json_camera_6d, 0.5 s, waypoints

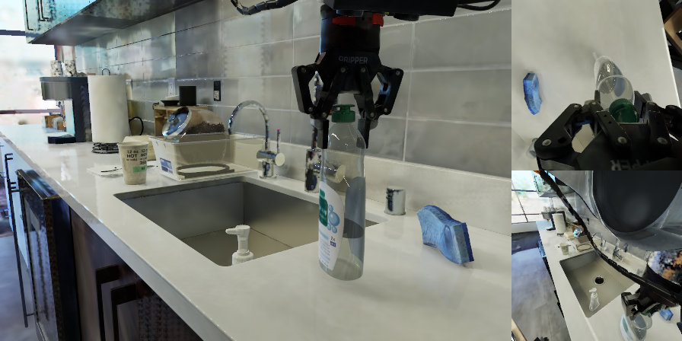R 113 -38 537, -2 98 22, -99 2 -17, 51. Camera 431, 0 -98 -19
{"arm": {"position": [0.113, -0.038, 0.537], "rotation": [0.171, 0.218, -0.961, -0.985, 0.021, -0.170], "gripper": 0.051}}

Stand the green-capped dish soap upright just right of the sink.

{"arm": {"position": [0.106, -0.021, 0.529], "rotation": [0.198, 0.188, -0.962, -0.980, 0.033, -0.195], "gripper": 0.011}}
